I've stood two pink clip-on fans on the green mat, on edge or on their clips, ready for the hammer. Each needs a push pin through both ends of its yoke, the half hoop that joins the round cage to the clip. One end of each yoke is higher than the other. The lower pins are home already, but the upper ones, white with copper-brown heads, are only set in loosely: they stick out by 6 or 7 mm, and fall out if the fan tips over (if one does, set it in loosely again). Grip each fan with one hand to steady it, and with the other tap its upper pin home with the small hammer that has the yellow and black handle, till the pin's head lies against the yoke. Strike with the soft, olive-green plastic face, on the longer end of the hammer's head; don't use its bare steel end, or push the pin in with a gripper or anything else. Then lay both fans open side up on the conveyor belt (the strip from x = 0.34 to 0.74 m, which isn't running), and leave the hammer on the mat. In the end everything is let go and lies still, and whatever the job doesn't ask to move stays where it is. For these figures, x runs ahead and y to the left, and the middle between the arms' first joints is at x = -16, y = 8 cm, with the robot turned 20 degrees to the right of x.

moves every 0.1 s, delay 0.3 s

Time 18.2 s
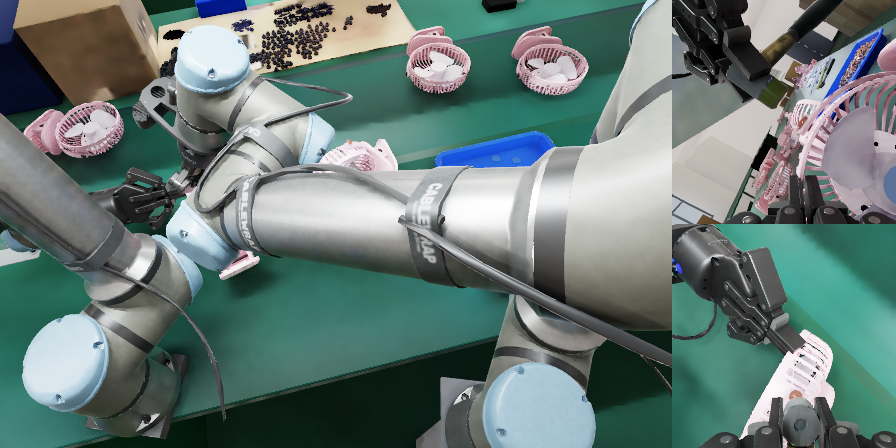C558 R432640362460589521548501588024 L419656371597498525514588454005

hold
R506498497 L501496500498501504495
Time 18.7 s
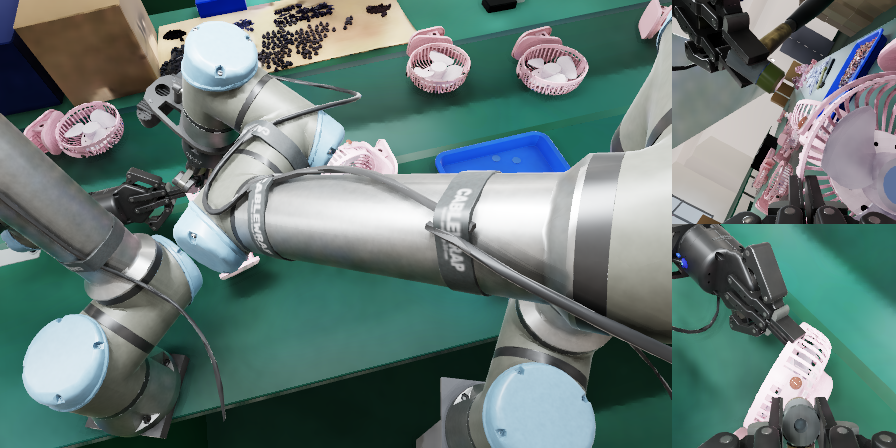C558 R434639361460589521548501588024 L419656371597498525513588454005

R560496498500498499490 L503502503485510531495
R565500508500497499490 L503506505485512533495
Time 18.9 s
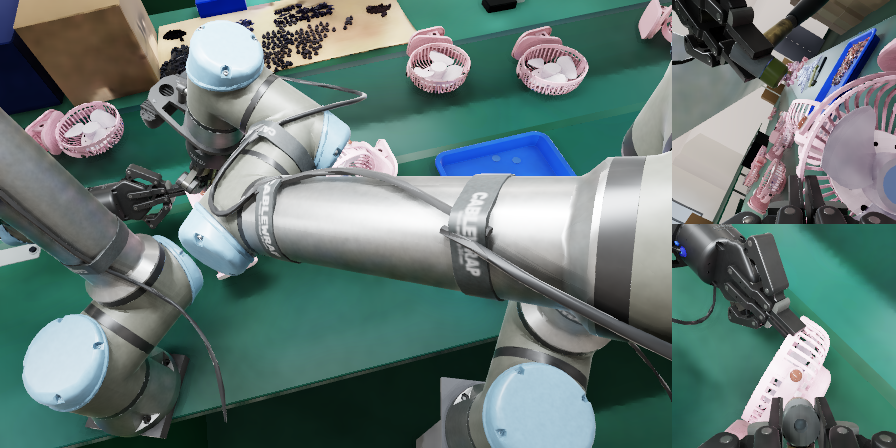C558 R437638360460589521548501588024 L419655371597504523508587451005

R568504516499496498490 L502510507487516534495
R568504516499496498490 L501511509489519533495
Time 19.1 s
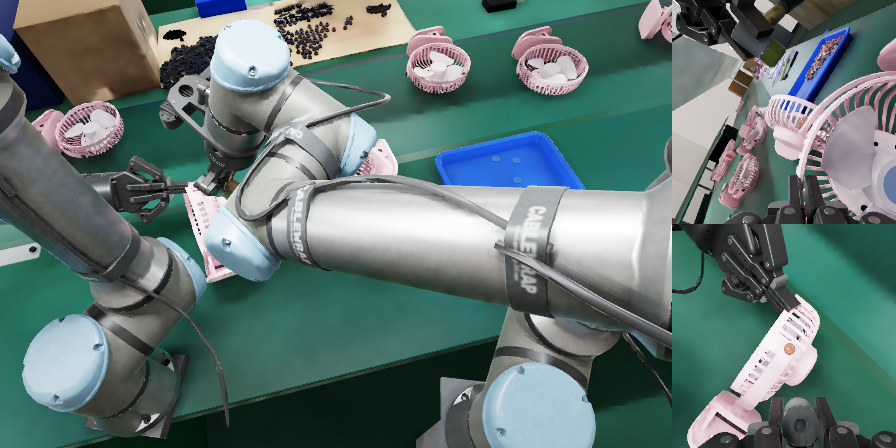C558 R446637358460589521548501588024 L419655371596522517491582444005

R568504517499496498490 L500513512492522532495
R568504517500496498490 L500513514494524531495
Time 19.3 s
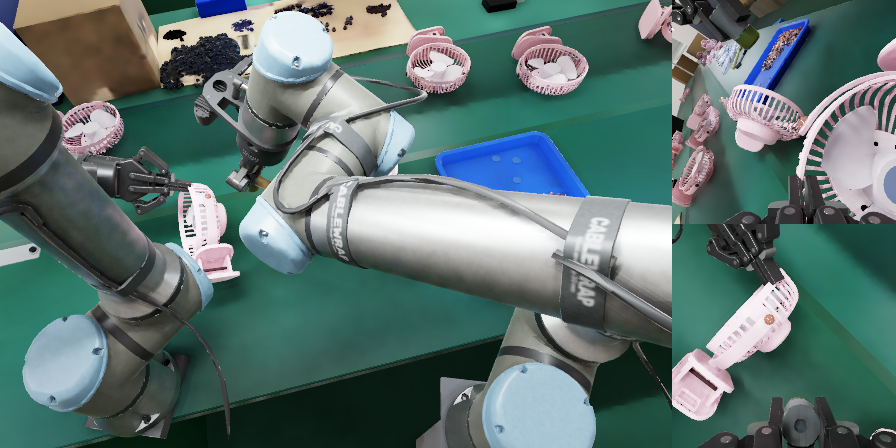C558 R458637360460590520546501589024 L420656372590543506470572438005

R568504518500497498490 L499515517498527529495
R568504517500496498490 L498514518500530527495
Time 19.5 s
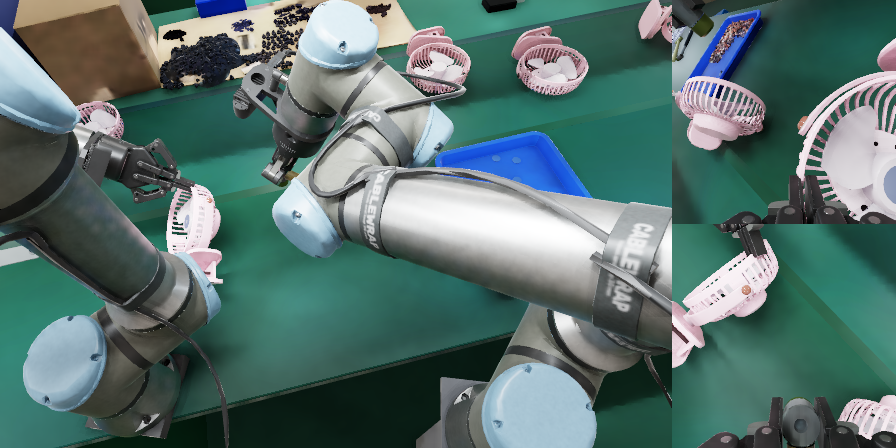C558 R467638362461590519544501590024 L420658373582557495453563438005

R568504517499496499490 L497515520503532524495
R568504517499496499490 L497514522505534521495
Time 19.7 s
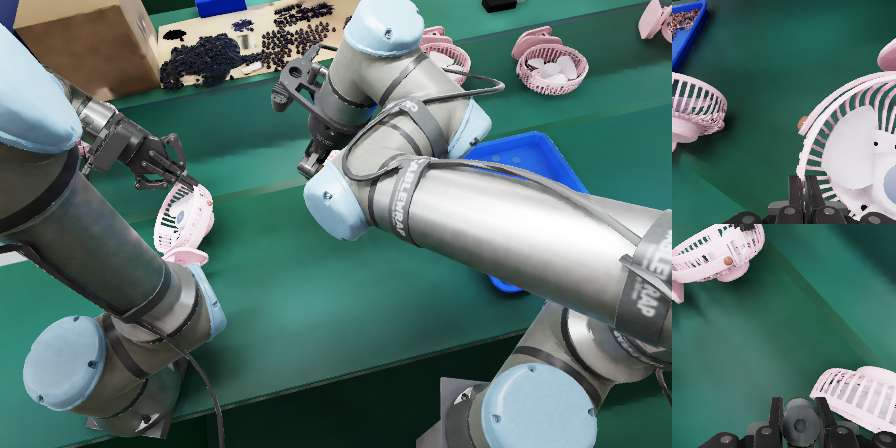C558 R482638366462591517542500591024 L420661376563574478428545447005

R568504517499497498490 L497514524507535518495
R568504518500497498490 L497512526507536516495
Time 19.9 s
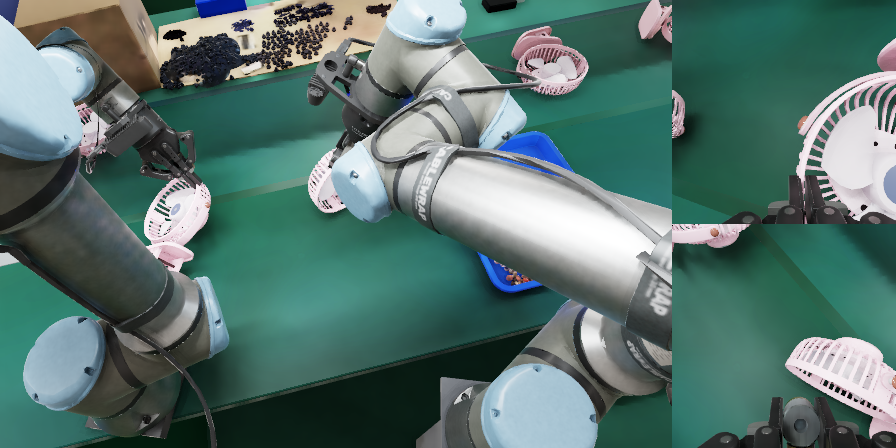C558 R495639369462591516539500592024 L419664380545583468413532462005

R567504517500496498490 L497511526507537513495
R567504518499496499490 L497510528507538510495
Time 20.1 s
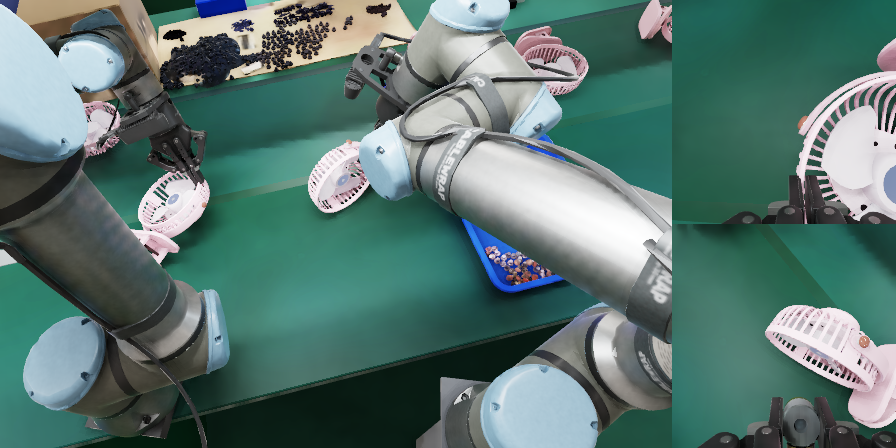C558 R507640372463592515537500593024 L419667384526589463404521483005

R567504517499496498490 L497509528508538507495
R568504518499497498490 L496508528508538506495
